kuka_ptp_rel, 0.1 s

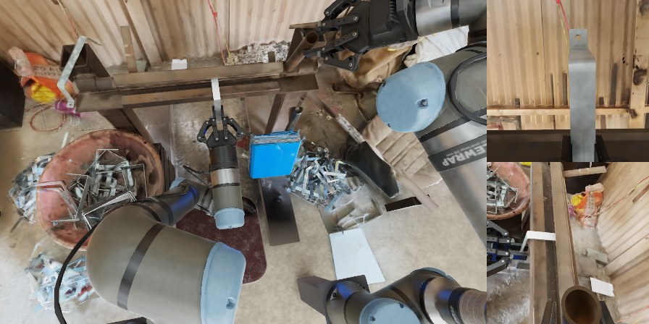R joints -77 -89 -88 -56 121 -71, 582 -189 925, 39 64 -66, 89 -9 44, 31. L joints -117 -133 -111 73 115 184, 601 2 686, 99 -1 11, 1 100 1, 18. Camera 228 23 1286, 33 -11 -94, -16 -99 6

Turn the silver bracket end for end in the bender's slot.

R: PTP_REL {A1 0.45, A2 1.65, A3 -3.19, A4 3.87, A5 -0.84, A6 0.00}
R: GRIP(31.5)
L: PTP_REL {A1 0.01, A2 0.01, A3 -0.02, A4 -0.02, A5 0.00, A6 -0.05}
L: GRIP(0.3)
